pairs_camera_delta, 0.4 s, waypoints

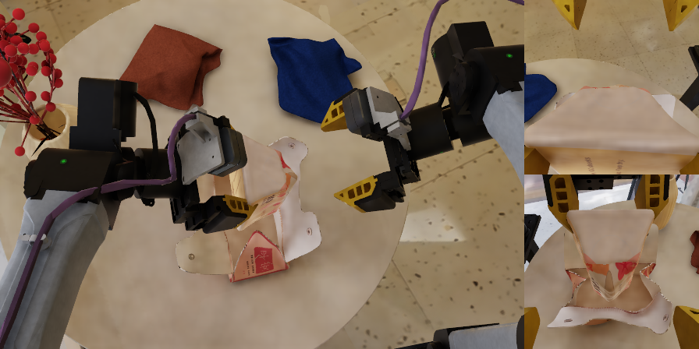R 91 -19 634, -88 27 38, -12 -92 37, 84. L -25 0 646, 86 1 50, 20 91 -36, 75. Camera 818, 0 -35 -94

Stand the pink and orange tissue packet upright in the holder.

R: position x=-2 y=-1 z=-7 rotation rx=+2.4 ry=-2.3 rz=-0.2 grip=+1 | L: position x=+1 y=-2 z=-23 rotation rx=+1.5 ry=+4.6 rz=+0.1 grip=-4
